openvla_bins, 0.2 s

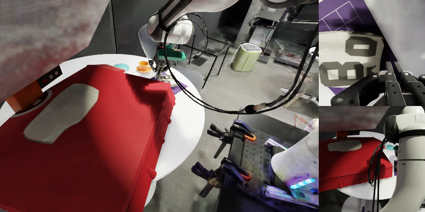R -13 -165 866, -25 73 64, -94 -1 -35, 4. Camera 526, 10 -72 -69

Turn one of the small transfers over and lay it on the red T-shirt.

128 128 128 128 128 128 13
